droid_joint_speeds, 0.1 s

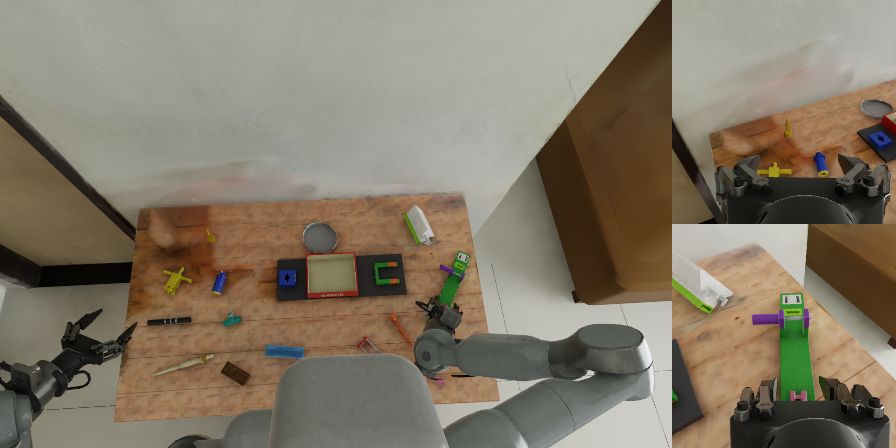R joints 20 22 -105 125 109 35 68, 392 -361 39, 59 -33 -73, -50 -87 -1, 51. L joints 133 -48 -113 -122 -53 34 48, 302 458 317, 77 -30 -56, -37 -93 -1, 89. Camera 48 -18 1272, 44 -2 -90, -4 -100 0

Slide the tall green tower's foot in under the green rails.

[-0.04, 0.04, 0.02, -0.10, 0.06, 0.02, -0.10, 0.44, 0.00, 0.00, 0.00, 0.00, 0.00, 0.00, 0.00, 0.00]
